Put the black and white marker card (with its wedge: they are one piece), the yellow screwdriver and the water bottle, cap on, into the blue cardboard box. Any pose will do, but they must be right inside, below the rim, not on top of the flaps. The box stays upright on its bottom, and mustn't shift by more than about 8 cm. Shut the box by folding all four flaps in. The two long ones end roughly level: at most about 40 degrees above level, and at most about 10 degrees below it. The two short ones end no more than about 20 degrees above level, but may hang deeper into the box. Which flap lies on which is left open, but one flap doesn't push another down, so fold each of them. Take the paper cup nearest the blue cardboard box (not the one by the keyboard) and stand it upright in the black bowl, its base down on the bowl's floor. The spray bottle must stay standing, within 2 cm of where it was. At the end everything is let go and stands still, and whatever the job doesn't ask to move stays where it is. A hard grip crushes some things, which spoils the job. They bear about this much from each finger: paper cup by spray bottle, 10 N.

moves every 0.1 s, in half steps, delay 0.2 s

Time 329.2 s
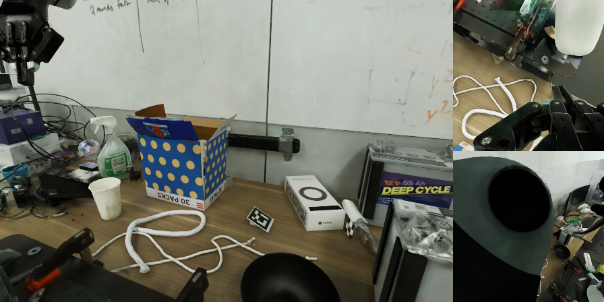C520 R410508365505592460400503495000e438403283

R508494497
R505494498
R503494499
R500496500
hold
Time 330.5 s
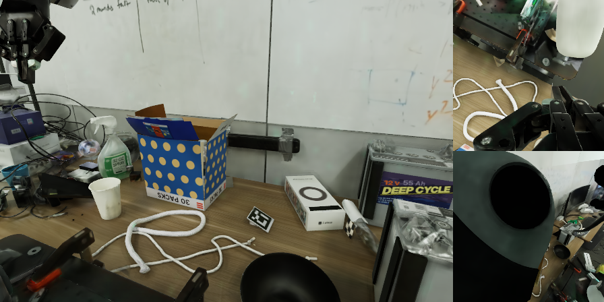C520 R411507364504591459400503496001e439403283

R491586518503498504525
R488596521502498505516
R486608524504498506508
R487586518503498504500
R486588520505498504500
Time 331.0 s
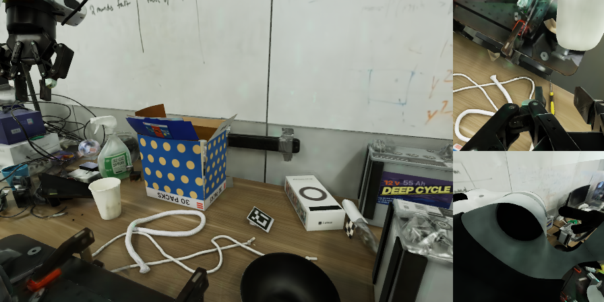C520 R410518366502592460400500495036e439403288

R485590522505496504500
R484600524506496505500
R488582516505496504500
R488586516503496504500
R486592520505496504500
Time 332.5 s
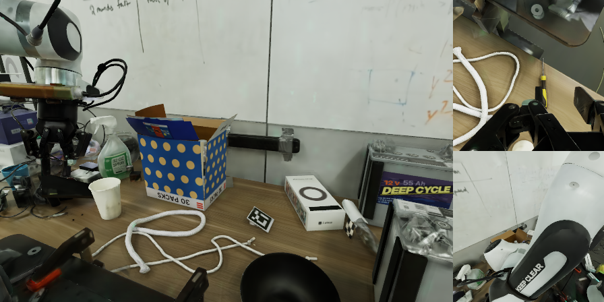C520 R404560375494594465401491493036e439413318

R492590525503494504500
R490596526505494503500
R489600528505494503500
R490586522505494503500
R490580513504494502500
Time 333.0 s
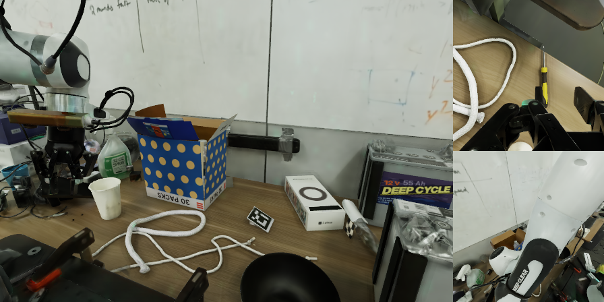C520 R403574378491594467401488491036e439420329

R490572506504494502500
R490564502503494499500
R490558502503494499500
R492550503504496497500
R492544503504496497500
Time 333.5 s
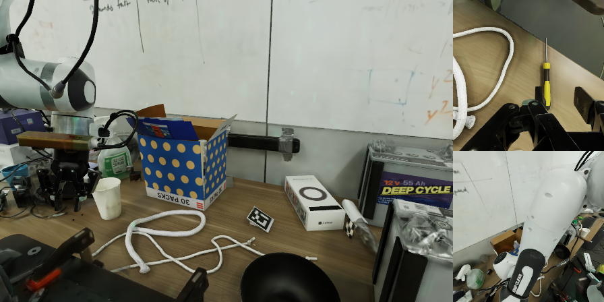C520 R402585379489594467402485490036e439427337

R495540502504496497500
R495538502504496497500
R495538502504496497500
R495538502504496497500
R495532502504496497500
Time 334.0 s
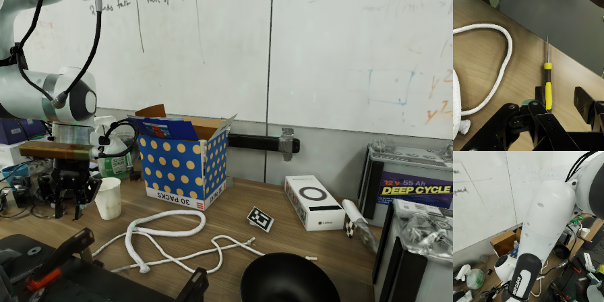C520 R401590379489594467402485490036e439431340

R495528502504496497500
R496522503504496497500
R496520503504496497500
R496518503504496497500
R497518501504496497500
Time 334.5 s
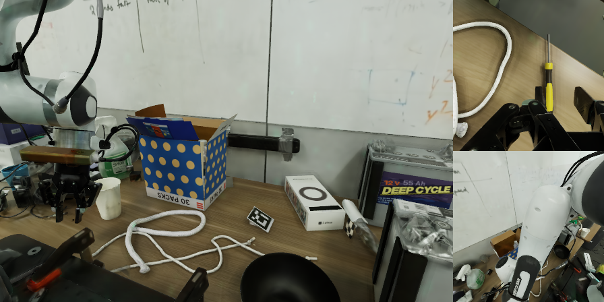C520 R401592378489594467402485490036e438433341

R496516500
R497512501
R497506501
hold
hold
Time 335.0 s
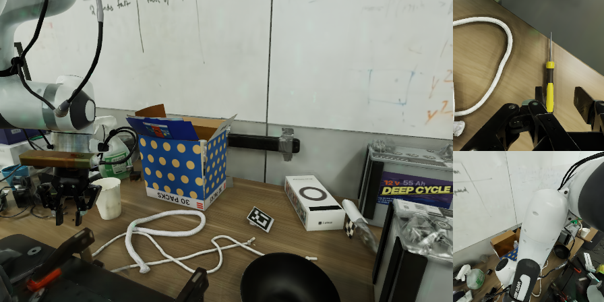C520 R400594378490594468402486487036e437434342

hold
hold
hold
hold
hold
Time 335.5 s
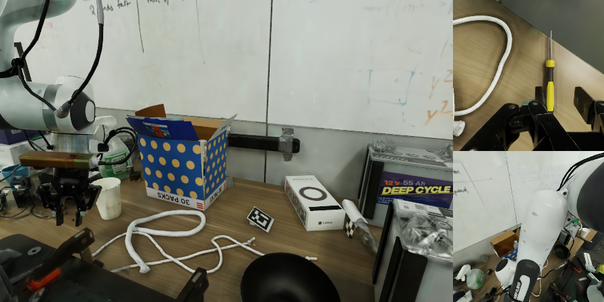C520 R400595379491594468402486488036e437435343

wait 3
R499524488
R495554478
R495558478
R493570472
R492572474
R494562480
R495552487
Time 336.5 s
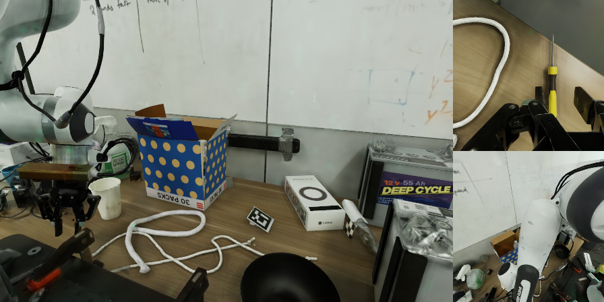C520 R400602376491594468402486488036e436438346

R496538494
R496528500
R496520503
R496518503
R498514504502500501464
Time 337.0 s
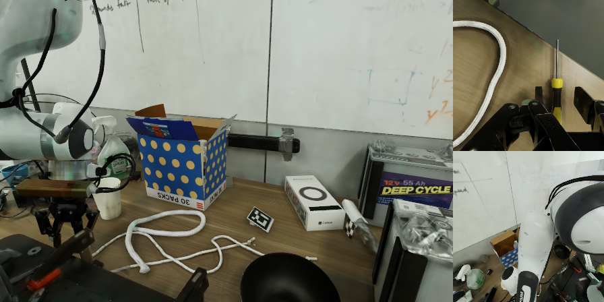C520 R399609372491594468402486488036e435444349

R498512504502500501464
R498510504500500500467
R499510502500500500476
R499510502500500500485
R499510502500500500488
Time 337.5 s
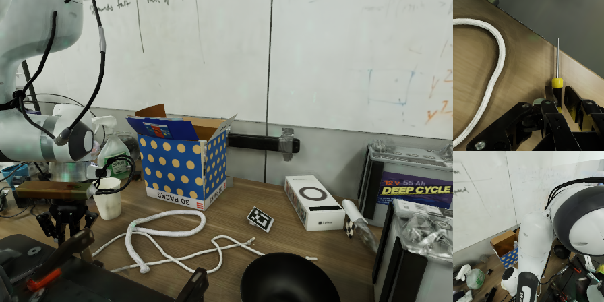C520 R399609373490594469402486488014e434444349

R499510502500500500488
R499510502500500500488
R499510502
R499510502
R499510502
R499510502
R501476503500502500490
R502442505501504498490
R511400514500518496490
R519364520499530493490
R530346521496542489489
R536344517494548488490
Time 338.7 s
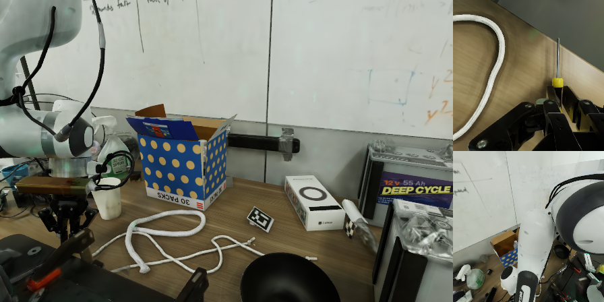C520 R399606376490595470401488492010e435441347

R541352513494550488491
R542362509494552488492
R541368506494554488500
R539372505494554488500
R538374505494554488500
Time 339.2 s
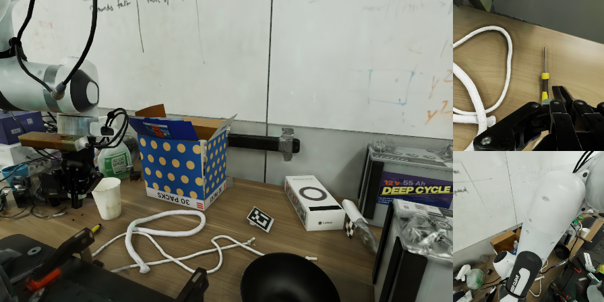C520 R405583385490596473402496522000e437427336

R500500500500500500500
R500500500500500500500
R494518490
R499506493
R503496499
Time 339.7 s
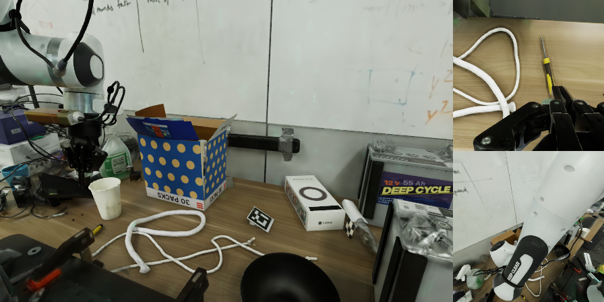C520 R408574390490596475407500538000e438421330

R501490498
R499490497
R500490496
R498490495
R496520489505492503536
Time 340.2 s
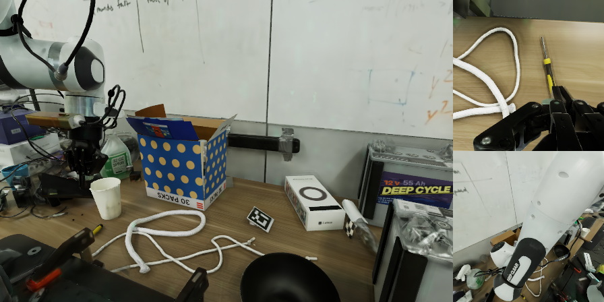C520 R409575390490596475407501538000e437422331

R493550486509486504536
R493556486509484504533
R492578479512480503525
R492588480514476504516
R492598480515472505508
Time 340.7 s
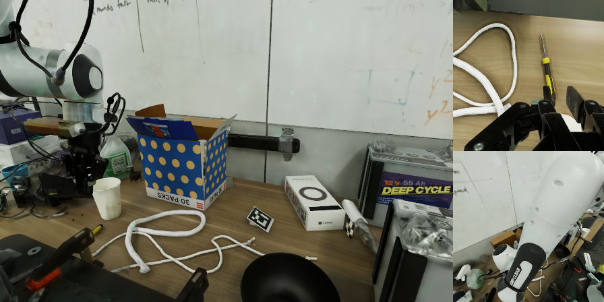C520 R408580389490597478406498535024e437424333

R494578484512478503500
R494578484509482504500
R495574487509484504500
R496572489507484503500
R498562490506486501500
